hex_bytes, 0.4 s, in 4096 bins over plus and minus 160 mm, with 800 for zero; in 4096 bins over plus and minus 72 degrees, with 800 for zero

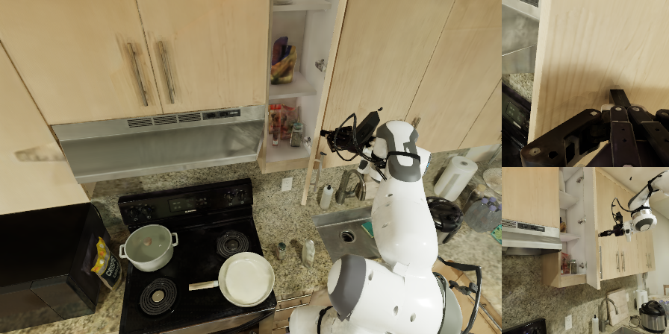R 268 553 836, -69 16 71, 67 -22 71, 0. Camera 1463, 0 65 76, 100 0 0

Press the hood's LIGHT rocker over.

8FD744B2E74F7CB823FFF
